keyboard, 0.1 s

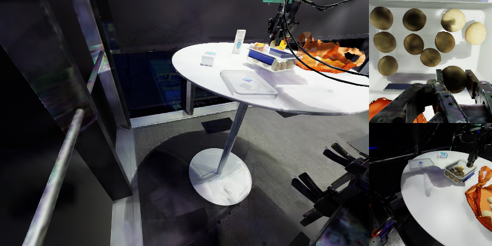R 437 132 786, 0 100 2, -39 -2 92, 34. Camera 226, 3 64 77, 100 -4 0

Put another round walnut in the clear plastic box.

> f4 x34
